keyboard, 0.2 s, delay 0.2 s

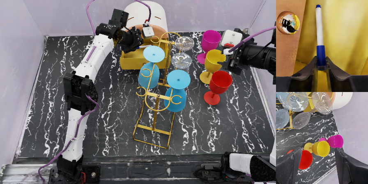R 248 548 458, -66 45 61, 30 -58 75, 60. L -41 790 703, 54 74 40, 27 30 -91, 14. Camera 951, -3 86 51, 100 3 0

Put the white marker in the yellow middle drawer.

R> x1 L> d1 f5 w1 x14
